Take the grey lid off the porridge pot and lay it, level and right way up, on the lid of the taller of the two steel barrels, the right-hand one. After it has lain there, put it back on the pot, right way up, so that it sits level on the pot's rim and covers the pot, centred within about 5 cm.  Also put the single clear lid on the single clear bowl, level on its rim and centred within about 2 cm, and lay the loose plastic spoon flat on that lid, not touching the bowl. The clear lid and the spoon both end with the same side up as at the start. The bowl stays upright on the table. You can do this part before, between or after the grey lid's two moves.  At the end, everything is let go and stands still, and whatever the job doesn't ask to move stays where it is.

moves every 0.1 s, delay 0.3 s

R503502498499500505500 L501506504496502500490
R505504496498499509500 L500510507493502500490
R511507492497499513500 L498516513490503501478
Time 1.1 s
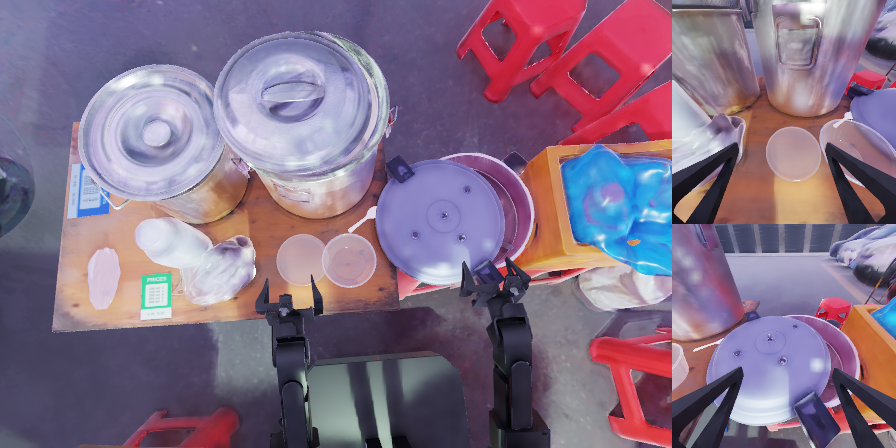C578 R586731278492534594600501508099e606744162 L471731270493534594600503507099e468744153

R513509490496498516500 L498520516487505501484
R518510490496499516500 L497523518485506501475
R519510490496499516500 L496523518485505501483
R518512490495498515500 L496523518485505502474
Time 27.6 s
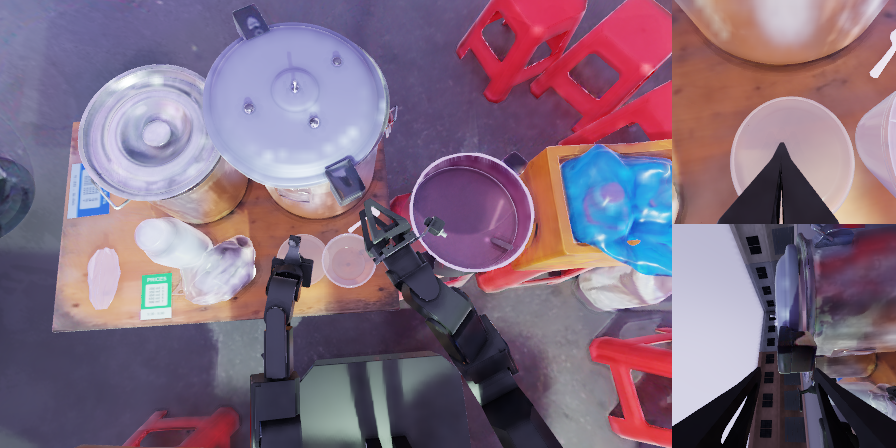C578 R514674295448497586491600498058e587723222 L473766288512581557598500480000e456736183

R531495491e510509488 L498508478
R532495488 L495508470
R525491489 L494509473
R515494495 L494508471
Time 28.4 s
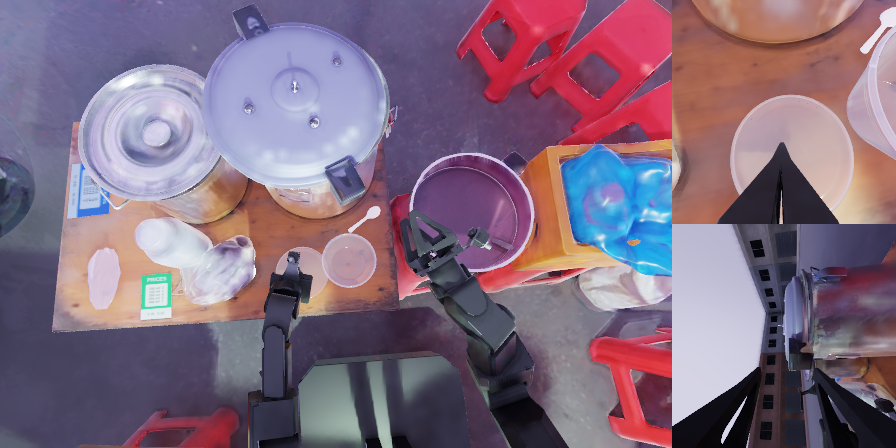C578 R531672290448497585493600499058e594728217 L472766275512581558598500480000e454738171

R497496497 L496508476
R497497497 L496508478
R498498498 L496508478
R498498498 L497508481
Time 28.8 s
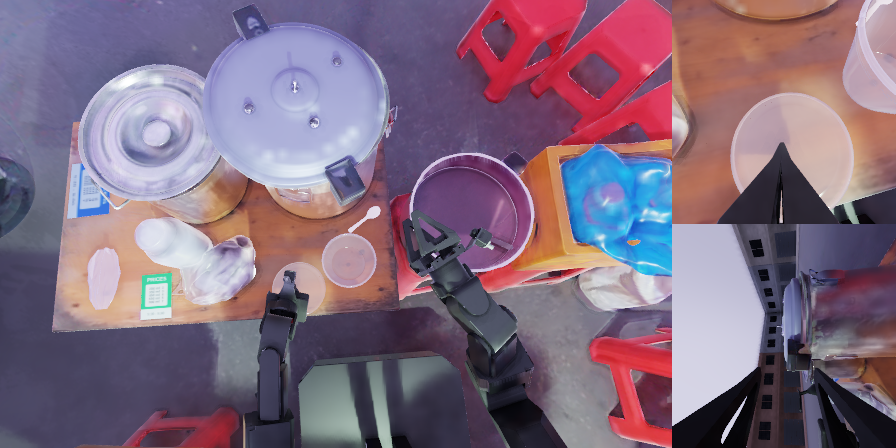C578 R532672290449497586492600499058e593728216 L470766266512581558598500480000e452738161

R499499499 L497508483
L498508485
L498508485
L498508485
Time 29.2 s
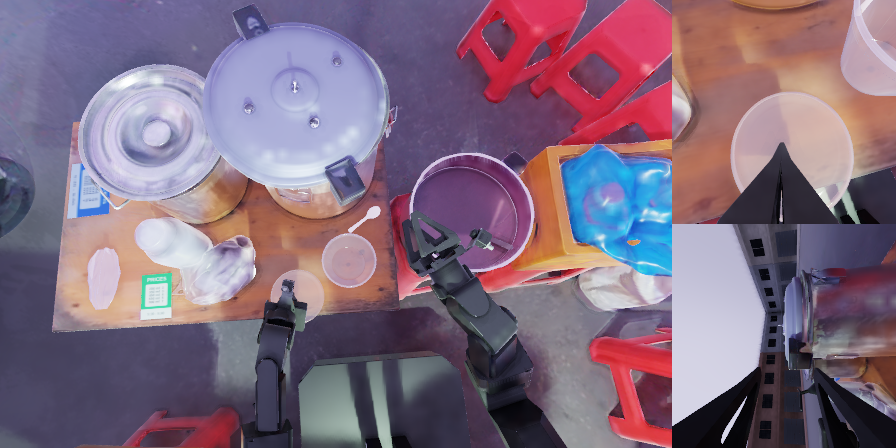C578 R532671290449496586492600500058e593728216 L469766261512581558598500480000e452738156

L497508485
L498508488
L498508491497500500500
L499508492
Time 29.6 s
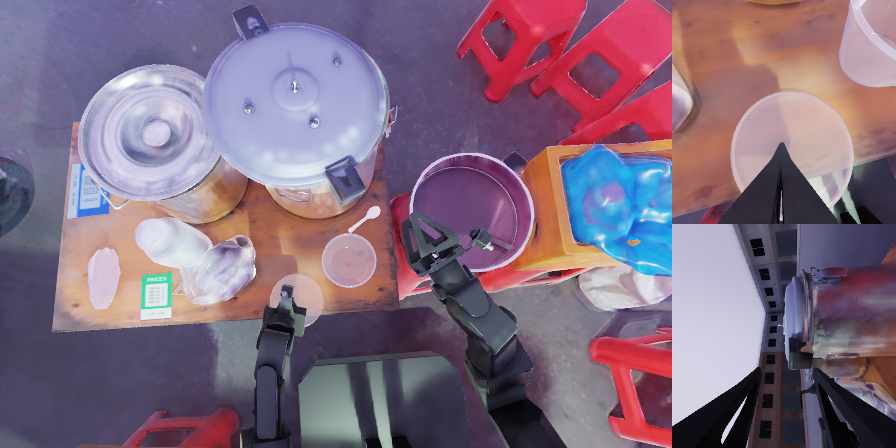C578 R532671290449496586492600500058e593728216 L469766258512580558598500480000e451738153

L499508492
L499508493
L499508493
L499507493
L499507493
L499508493
L499508494
L498507495
L498507495
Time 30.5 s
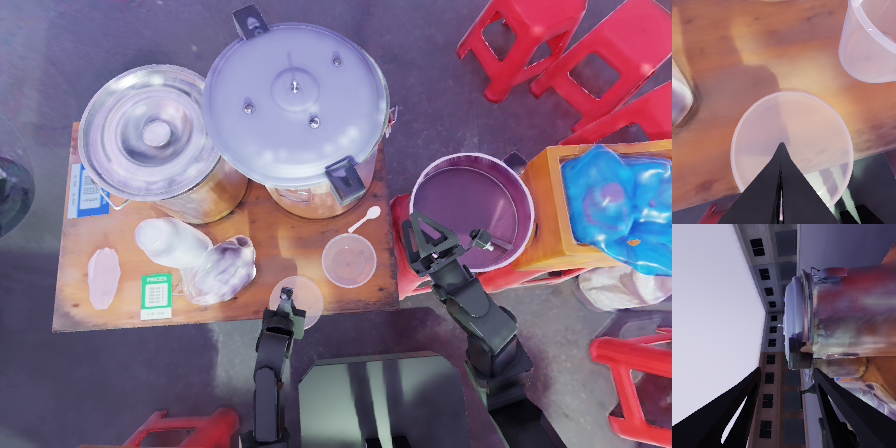C578 R532671290449496586492600500058e593728216 L469766257512581558598500480000e451738152

L498493495498500500514
L498479496498500501505
L499475495506504506500
L501473496514508509500
L500485488513509511508
L501492488513509511508
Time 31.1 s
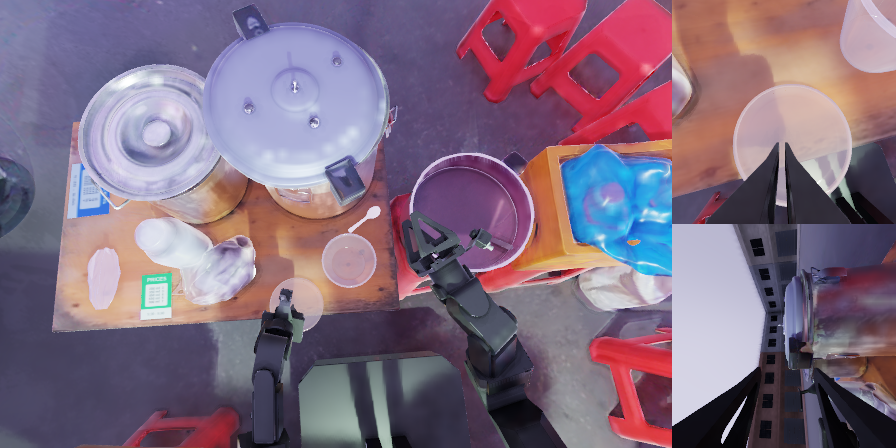C578 R532671290449496586492600500058e593728216 L468762255511582557597502478000e449737150

L504494488513510511506
L505495488513510511500
L504495488513510511500
L505495488512510510500
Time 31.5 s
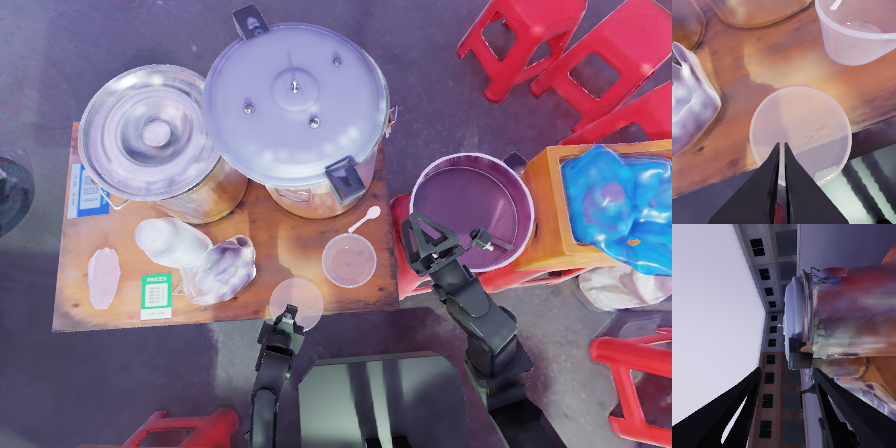C578 R532671290449496586492600500058e593728216 L467760250506573568593521470005e446734142

L504495488512510510506
L504495488513510510506
L504496488512510510506
L505497488511509510500
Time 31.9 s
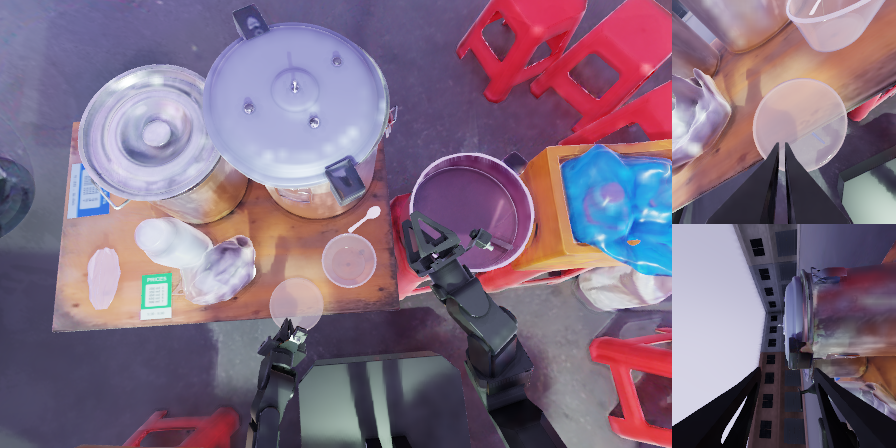C578 R532671290449496586492600500058e593728216 L467761245505559581581544462009e442729131

L504497489512509511505
L504500488511509511500
L503504490510508511506
L501508492510507512500
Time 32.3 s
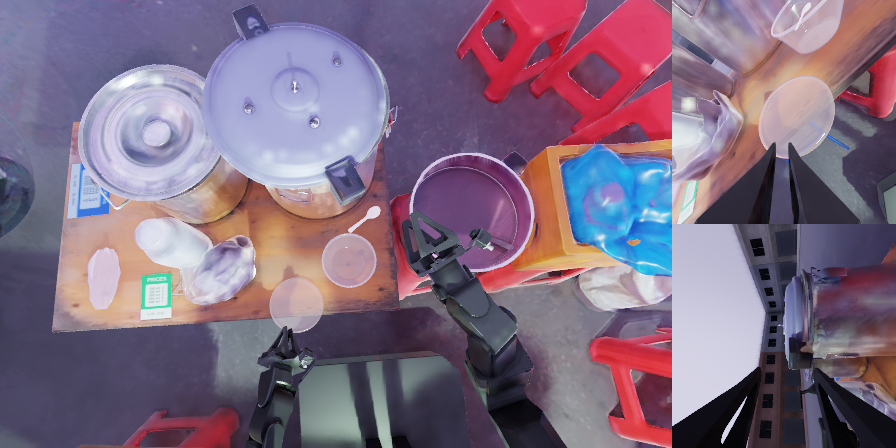C578 R532671290449496586492600500058e593728216 L467759240508543590567564463015e439724124

L501510495509506512505
L500512496508505512500
L501511498509504513500
L501513499509503513500
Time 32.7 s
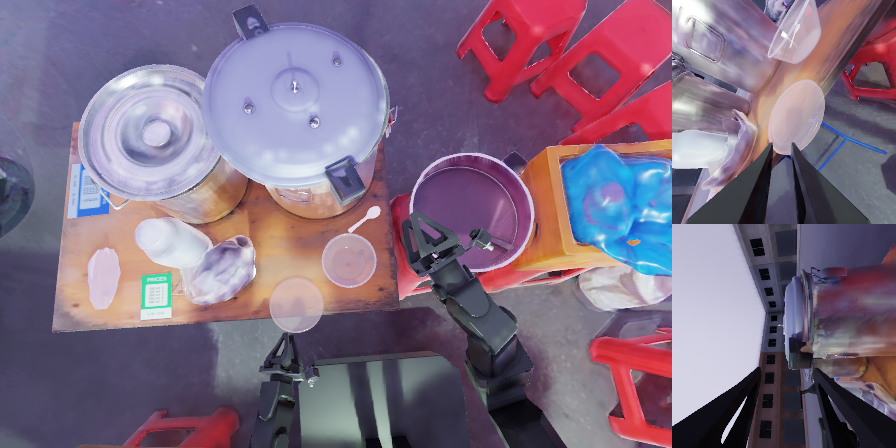C578 R532671290449496586492600500058e593728216 L467760236511529595549581469022e439722121

L503515500508503512506
L504515503508502512506
L503512505508502511506
L502510508509501510500
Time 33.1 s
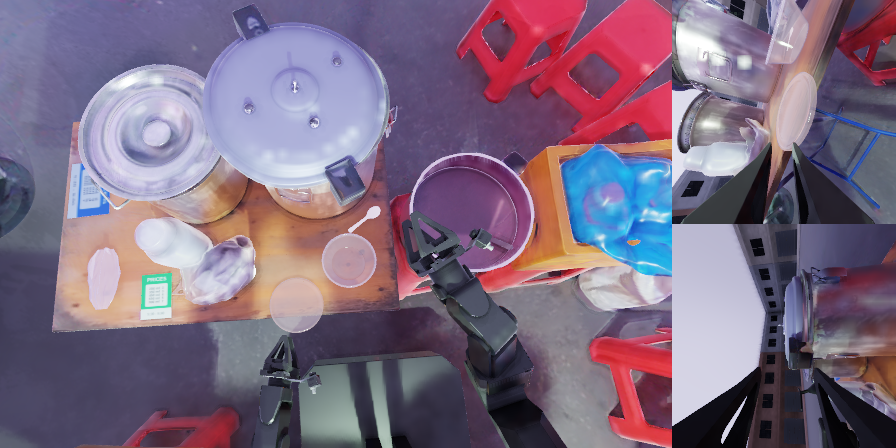C578 R532671290449496586492600500058e593728216 L466762235512517598527594480026e440723121

L502509506506501508500
L504511506505501508500
L504507506508502510500
L503507508506501506500
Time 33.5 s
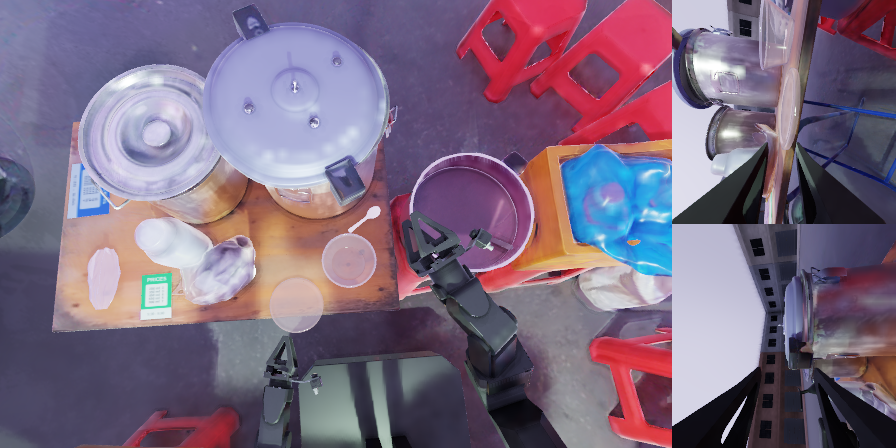C578 R532671290449496586492600500058e593728216 L466766235513508599511599490031e442726123

L503507506502500502500
L504502504
L506499505
L506498505
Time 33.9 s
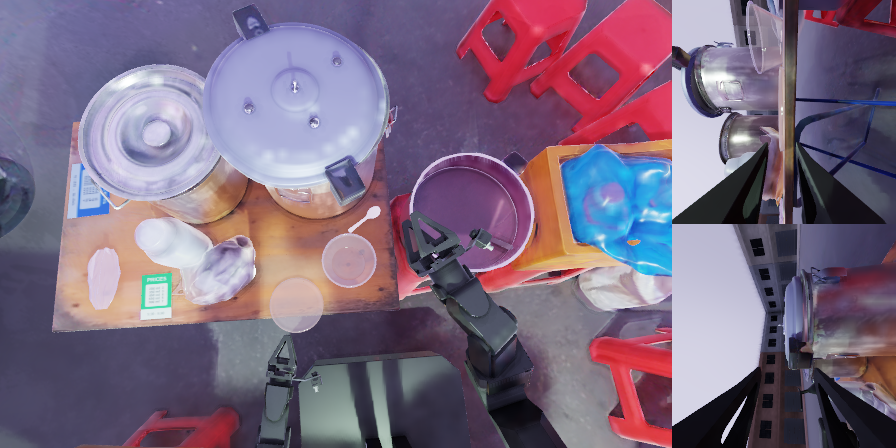C578 R532671290449496586492600500058e593728216 L466768236514502599499600498031e444728125

L506498505
L504498504
L502499503
hold
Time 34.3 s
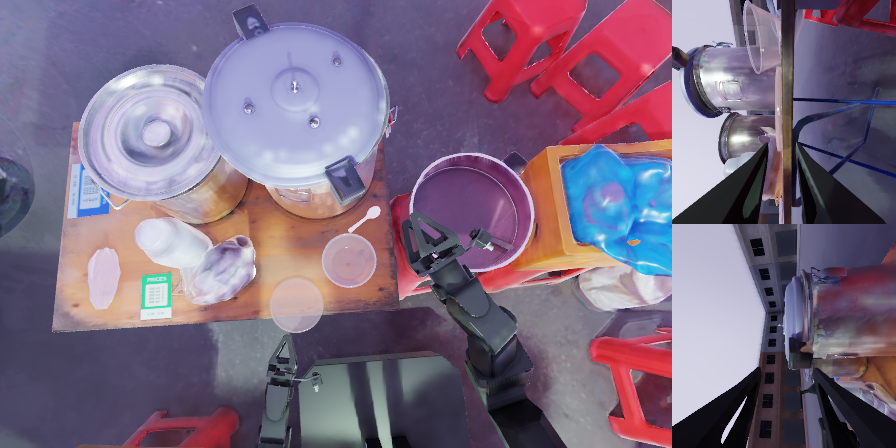C578 R532671290449496586492600500058e593728216 L466768236514502599500600498031e444728125

hold
hold
hold
hold
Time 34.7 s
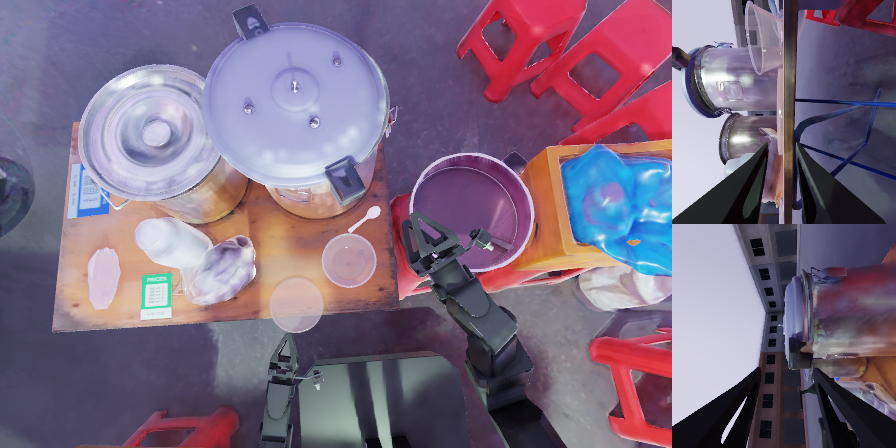C578 R532671290449496586492600500058e593728216 L467768237514501599500600499031e445729126

L502500503
L503500505
L503499507
L501500505
L501500504
L502501505
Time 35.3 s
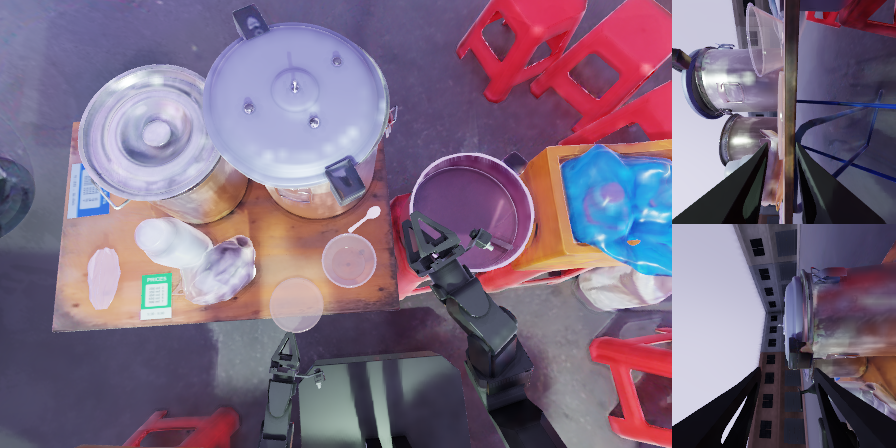C578 R532671290449496586492600500058e593728216 L468767239515501599500600499031e445730127

L503500505
L501500503
hold
L499500500500500500469
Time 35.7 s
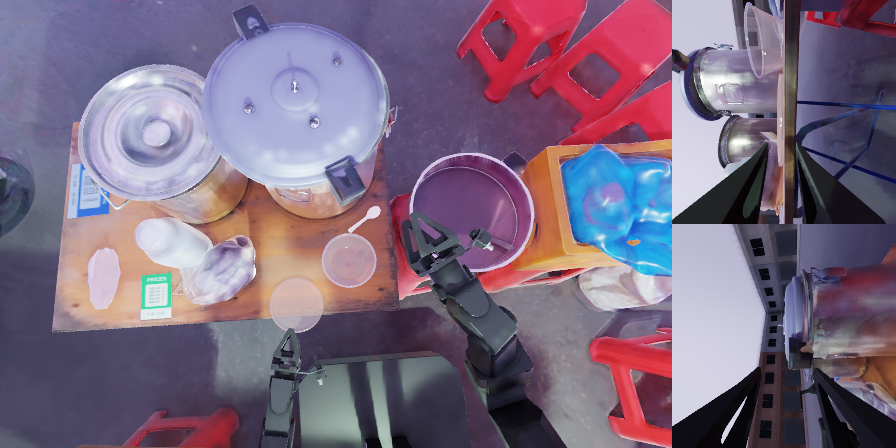C578 R532671290449496586492600500058e593728216 L469767241515501599500600499031e446730128

L499500500500500500469
L499500500500500500484
L499501500500500500495
L499501500500500500494
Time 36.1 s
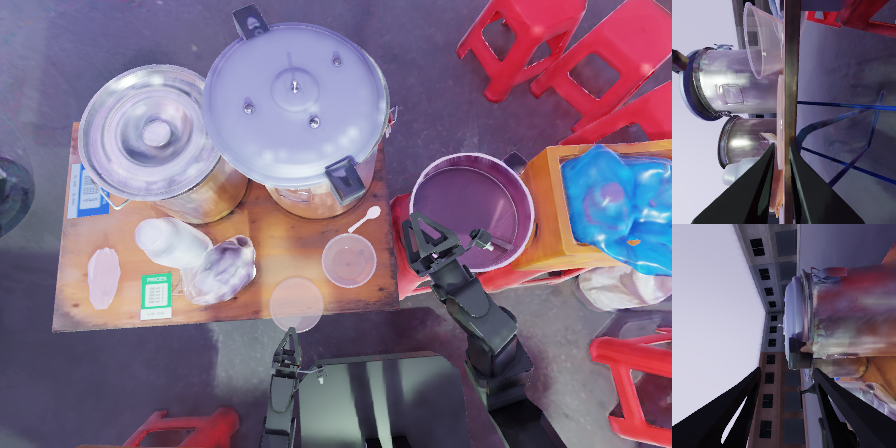C578 R532671290449496586492600500058e593728216 L469767241515500599500600500006e446731129

L499501499500500500495
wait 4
L500490499499501501495
L500480499
L501462499500503500495
L500448498502504500495
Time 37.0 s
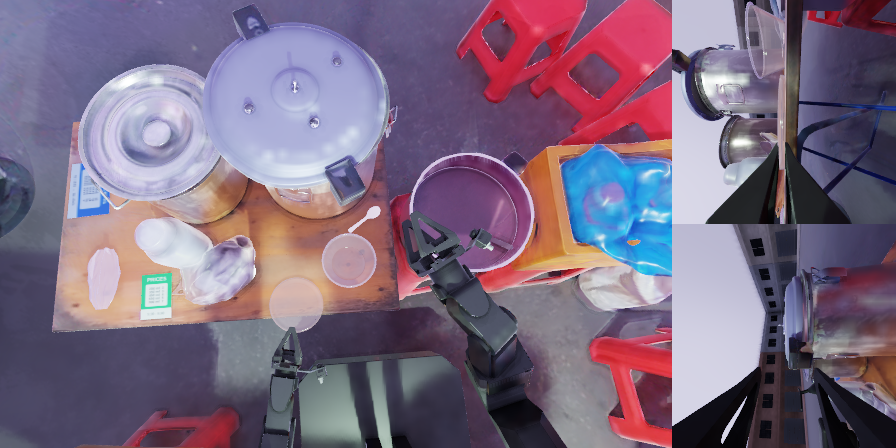C578 R532671290449496586492600500058e593728216 L469767241514501599500600499006e445730128

L504436503504506501495
L505434506504506501495
L515448514504509501495
L523462521503512501495
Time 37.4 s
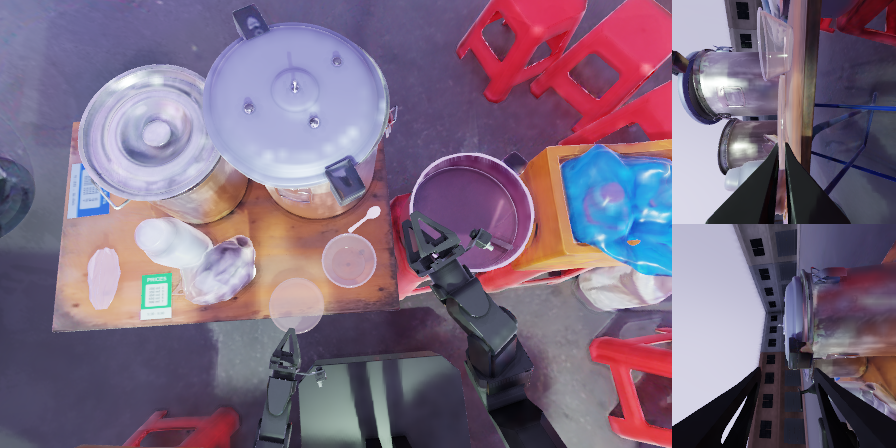C578 R532671290449496586492600500058e593728216 L470756241518507598500600493006e439725127

L522473523502510500495
L522478524503510500495
L525488525501511501495
L523492526501510501495
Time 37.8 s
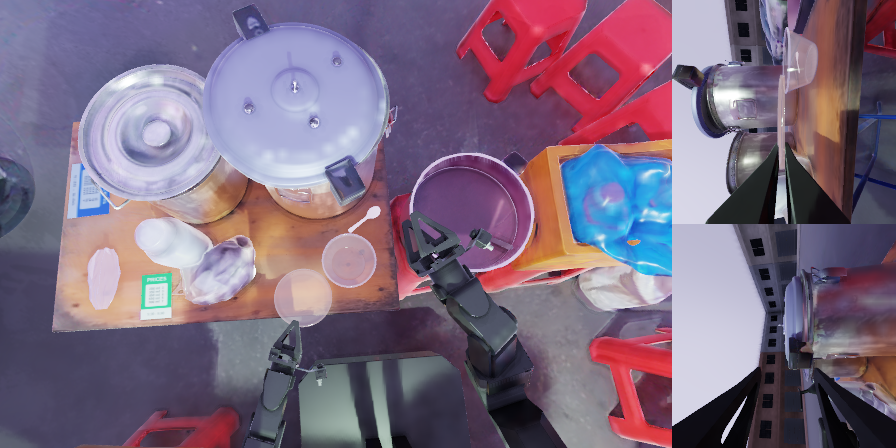C578 R532671290449496586492600500058e593728216 L475744248530508595498600493006e432723133

L520496526500509501495
L520501525498509501495
L519499524499508500495
L511496516500504500495
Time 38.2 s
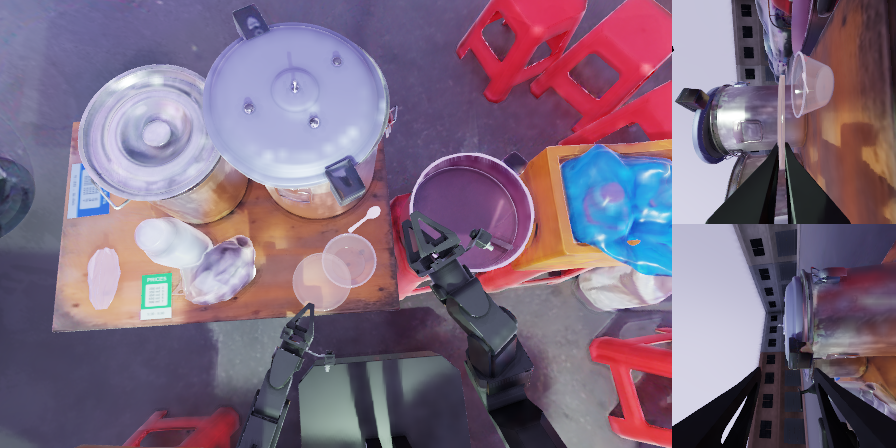C578 R532671290449496586492600500058e593728216 L486743257544509589496600492006e431725145

L511498512500504499495
L513499511500505499495
L512498514500504500495
L510495511501503499495
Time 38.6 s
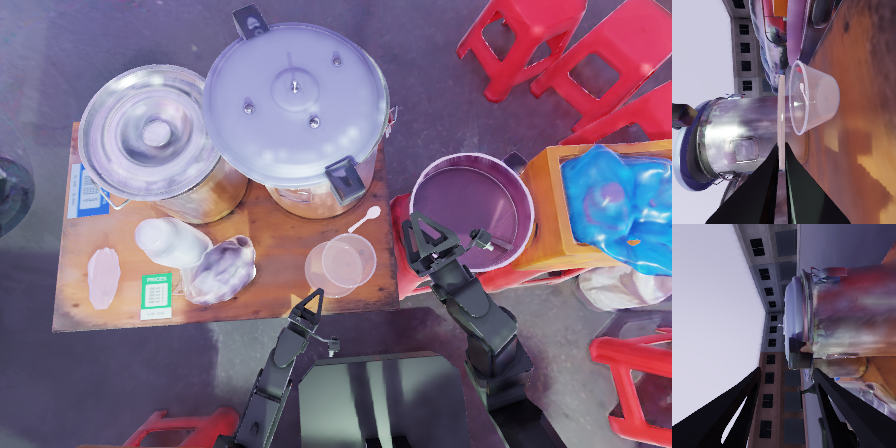C578 R532671290449496586492600500058e593728216 L491743264552512585493599490006e431726155

L509496508500502499495e506504509
L508498507500502499495
L508495508501502499495
L506496508501502500495
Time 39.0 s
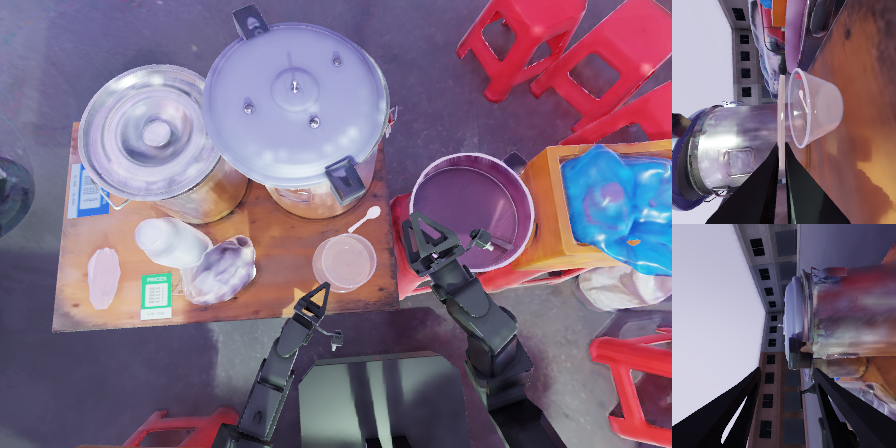C578 R532671290449496586492600500058e593728216 L494744268555514582492599489006e432726160

L507495507501503500495
L507496505
L504495504
L504496502
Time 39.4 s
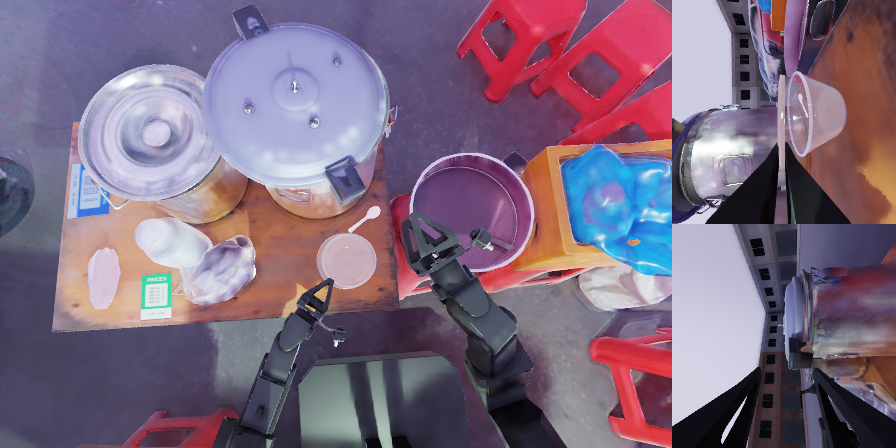C578 R532671290449496586492600500058e593728216 L496744270558514580492599488006e433727163

L503496501
L503495501
L503495501
L503495501
L502495501
L502496501
L501497500
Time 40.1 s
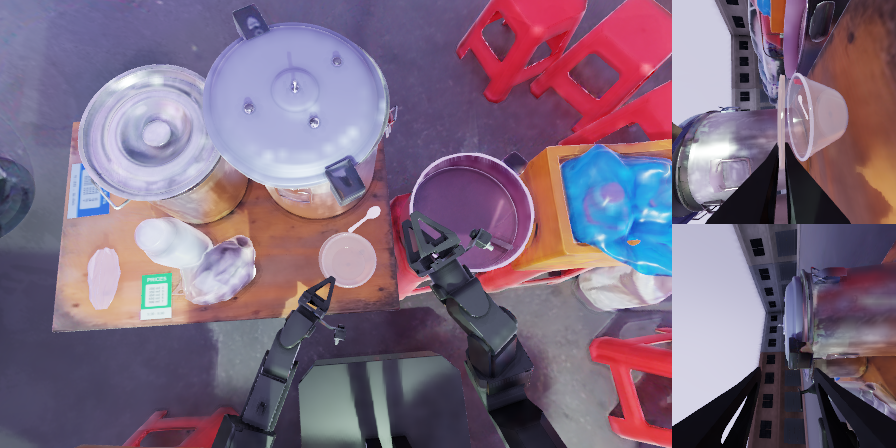C578 R532671290449496586492600500058e593728216 L497744271558514580492599488006e434727164

L501498500
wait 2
L503503501
L504506503
L505508503
L501512502
L498513500
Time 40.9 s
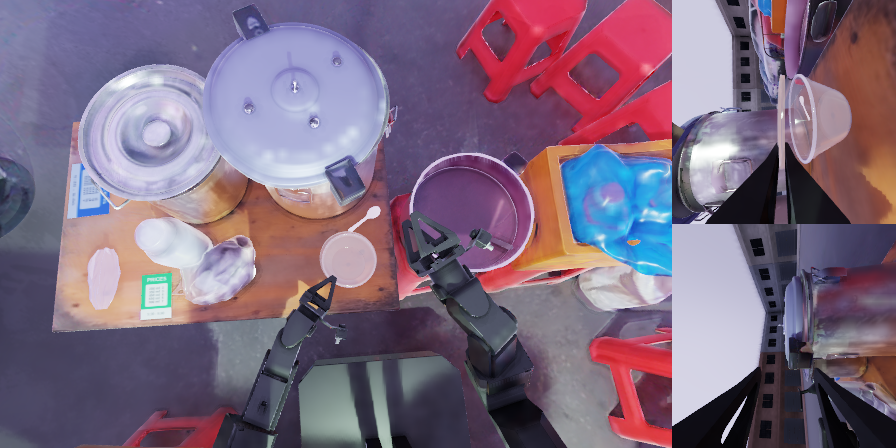C578 R532671290449496586492600500058e593728216 L499743271559512580492599490006e435728164

L498512500
L498513500
L499513499
L499512499
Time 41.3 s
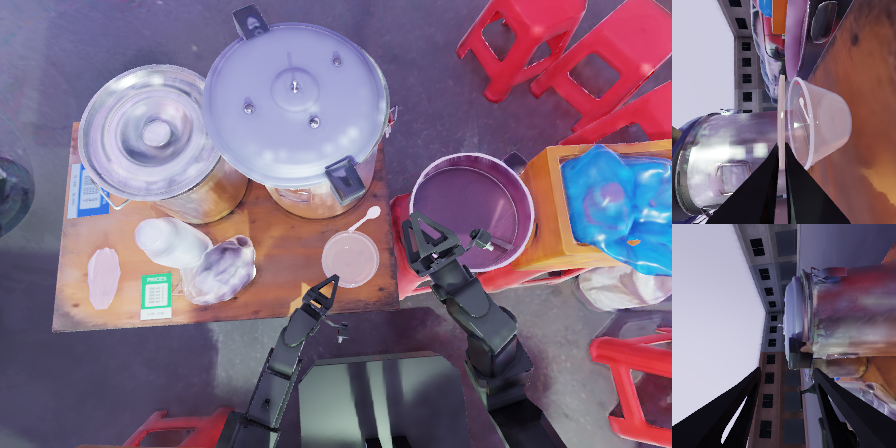C578 R532671290449496586492600500058e593728216 L499746272559512580492599490006e436729165

L499510499
L499508499
L499507499499500500514
L499506499499500500507
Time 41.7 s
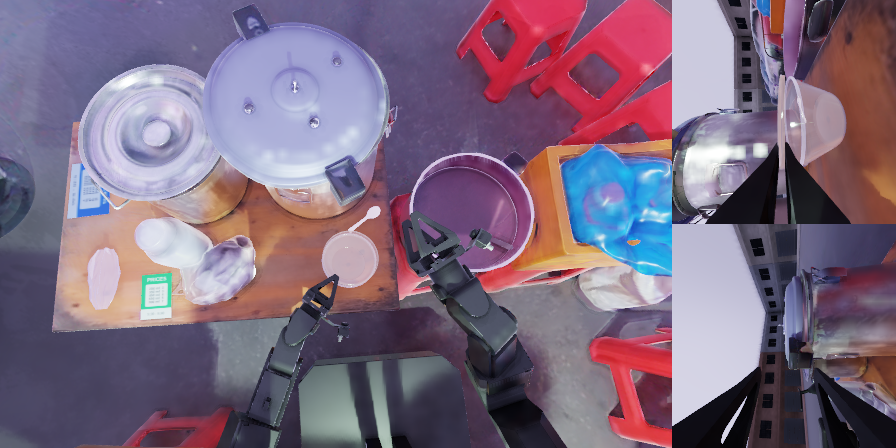C578 R532671290449496586492600500058e593728216 L499747272559512580492599490006e436729165

L499507499
L499505499
L499503499
L500502499
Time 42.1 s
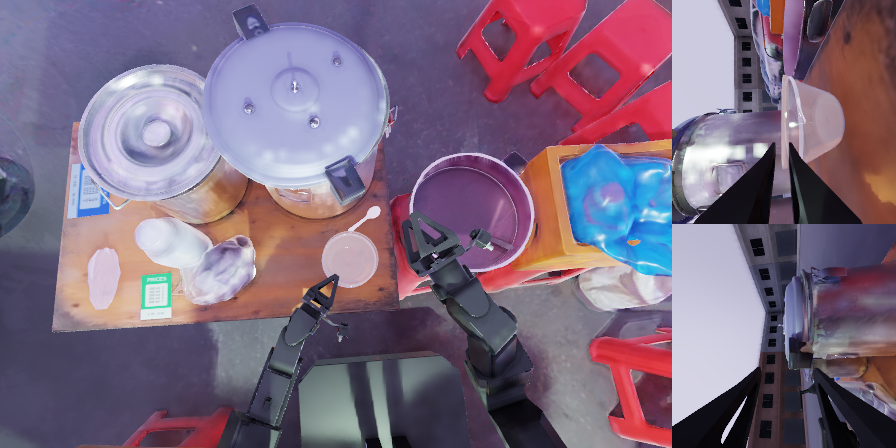C578 R532671290449496586492600500058e593728216 L499748272559512580493599490013e437729165

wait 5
L498500497
L496500495
L495500493
L494498493
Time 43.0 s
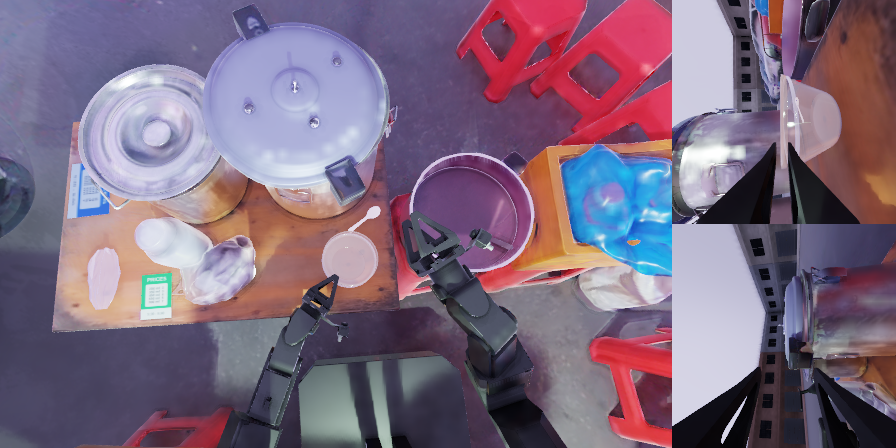C578 R532671290449496586492600500058e593728216 L499749272559513580492599490013e437729165

L493497492
L491497491
L484495484
L479491477
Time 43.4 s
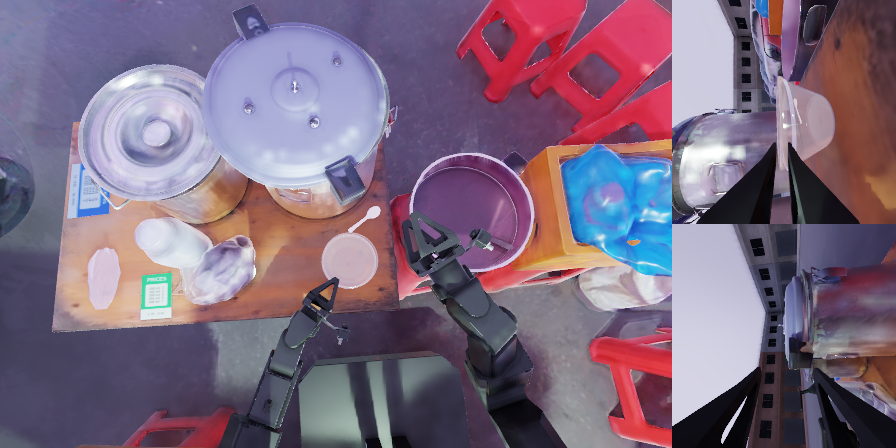C578 R532671290449496586492600500058e593728216 L499750270559513580493599489013e436729162

L483487481495496500500
L490483491490492498500
L504471502491492496500
L507469508490492496500
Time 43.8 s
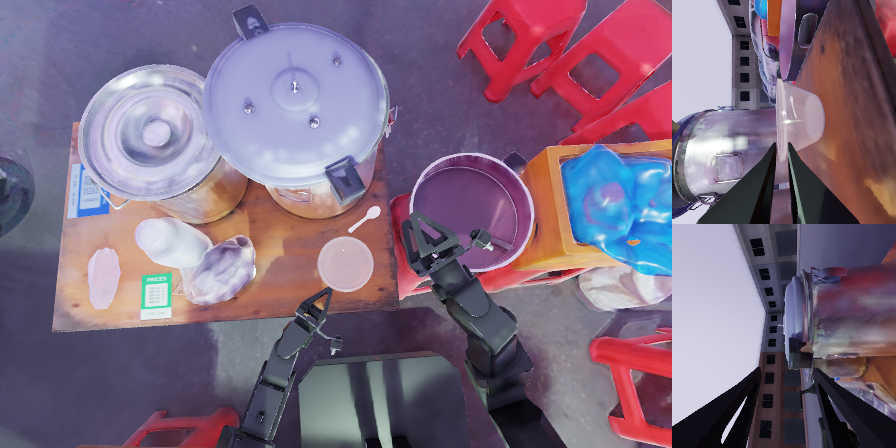C578 R532671290449496586492600500058e593728216 L492753263556519581494598481013e433727158

L511471514491492496507
L515469519492490495507
L520474519490490494509
L521476519490491495506
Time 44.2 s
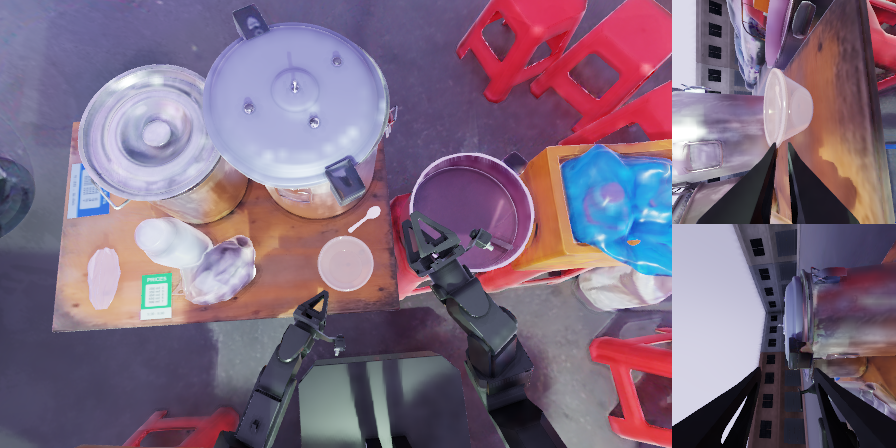C578 R532671290449496586492600500058e593728216 L492749264544536582501591459015e434727158

L519478523491490495510
L520480524491490494508
L520486523489490494512
L517491524487489495509
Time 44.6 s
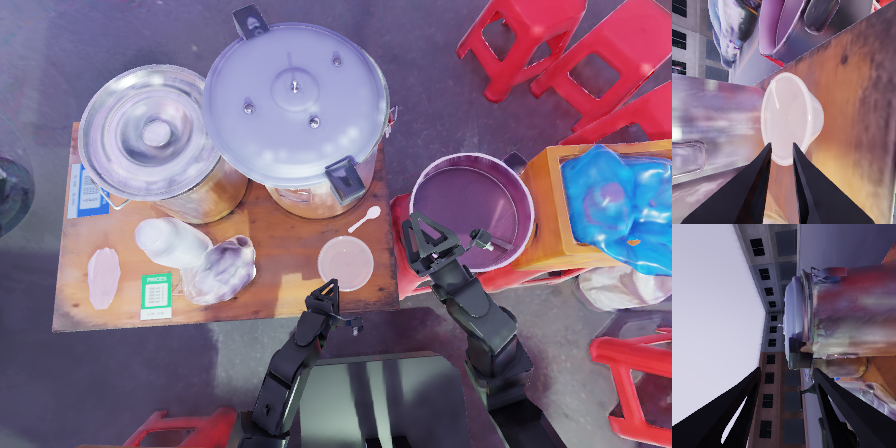C578 R532671290449496586492600500058e593728216 L500746270534552579513580442027e446734169

L516493524486488495513
L518493524486488494510
L519494524486489494511e548497534
L518497523485489494507e540492534
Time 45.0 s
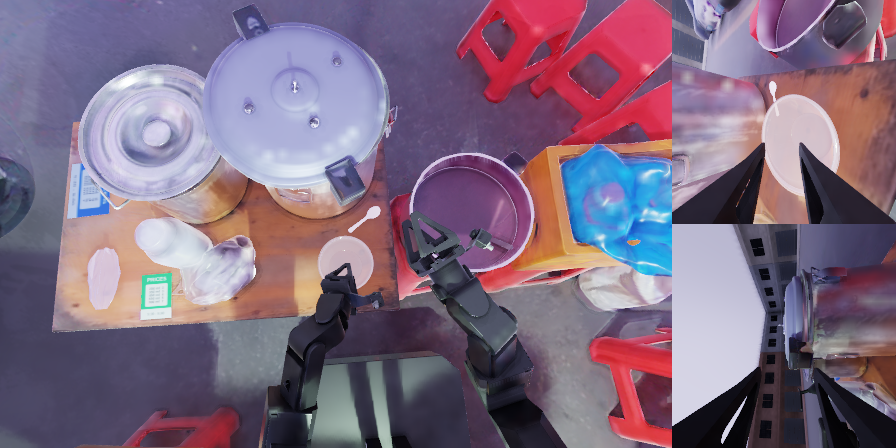C578 R532671290449496586492600500058e593728216 L508743277525566571527566430043e466739181

L513500523485489496508
L515501522485489495506
L517503522484490494508
L515504522484490494506e514482531
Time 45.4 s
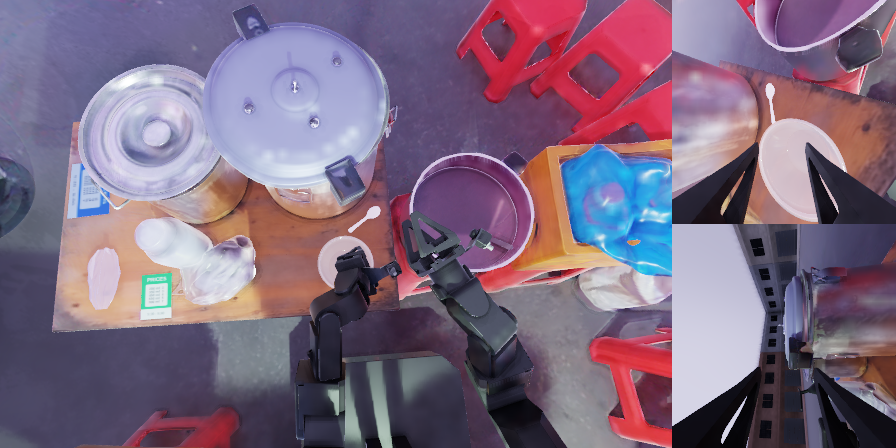C578 R532671290449496586492600500058e593728216 L515742285518579559542548423055e484737194

L510508523484489494508e502481531
L504513522484491498506
L503516522483490497505
L506516523483490495500
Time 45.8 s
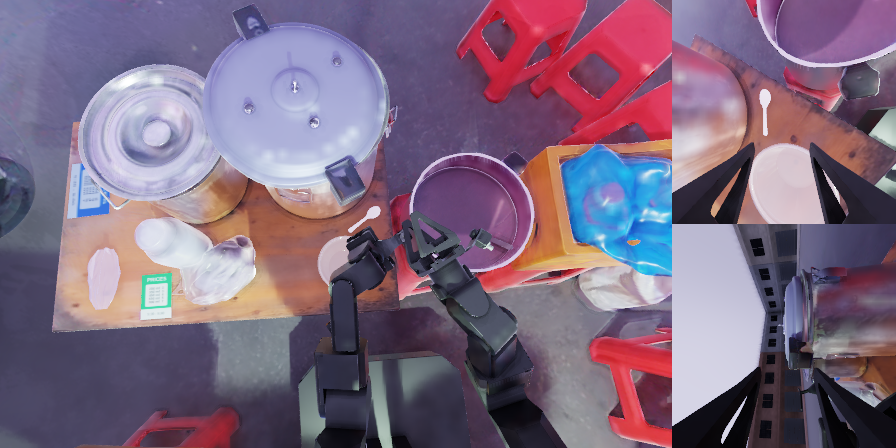C578 R532671290449496586492600500058e593728216 L522743292517588545556529423064e495732204

L505519521485492496500e490474531
L500521518488494498500e484476527
L491523513490496502500
L485515508493496501500
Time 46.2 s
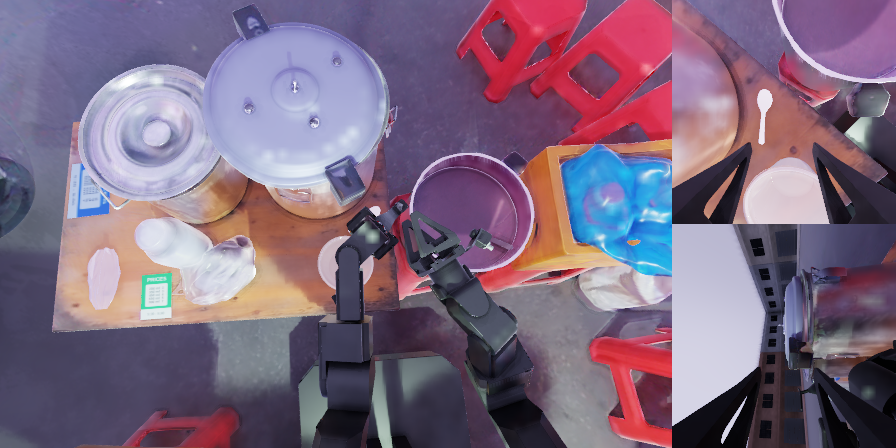C578 R532671290449496586492600500058e593728216 L526748303519595525571505429070e495722217

L487511506497498501500
L488510508
L486510507e482491508
L484507507e481491508
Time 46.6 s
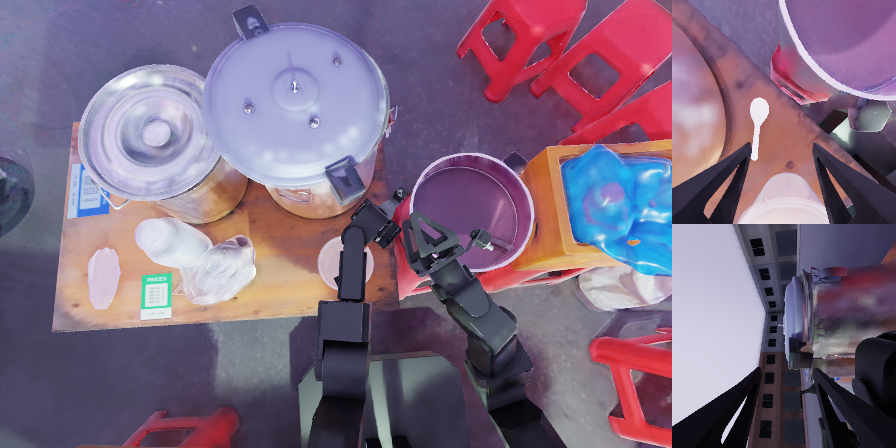C578 R532671290449496586492600500058e593728216 L527755306518597518572500430070e493715224

L482507506500499504500
L487505506
L490505506
L488505506
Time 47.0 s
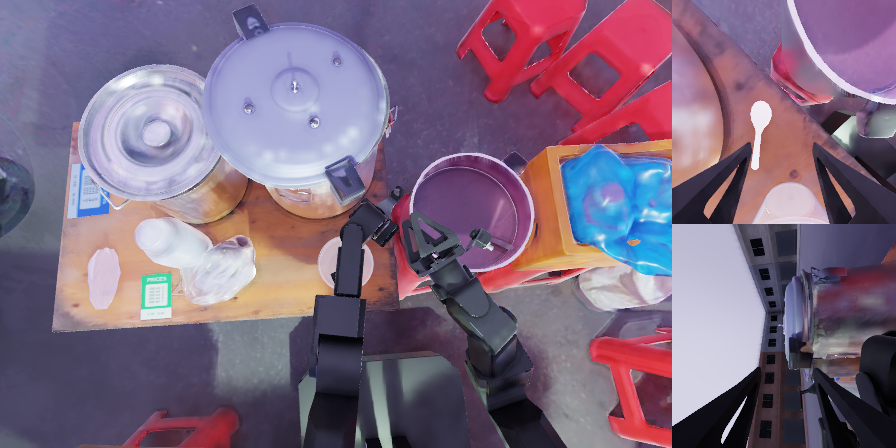C578 R532671290449496586492600500058e593728216 L525759307518597517572499431070e490713226

L487503505
L486500504
L488498504e489496503
L489497504e490496503
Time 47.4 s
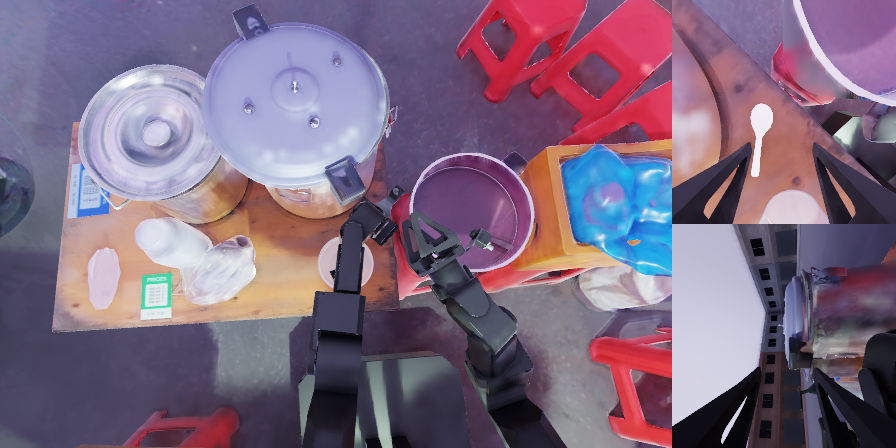C578 R532671290449496586492600500058e593728216 L525761308518597517572499431070e489712227

L485498505
L488497505
L492497503
L497499501
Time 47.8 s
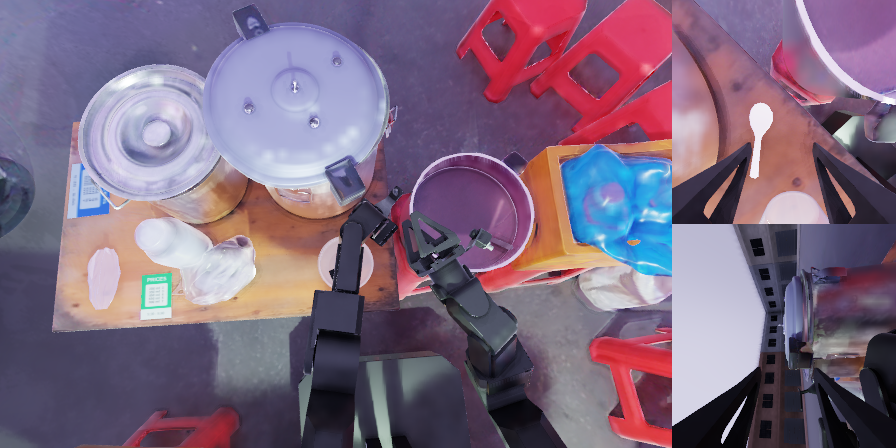C578 R532671290449496586492600500058e593728216 L524762308516597517572500431070e488711228

hold
hold
hold
L499505501
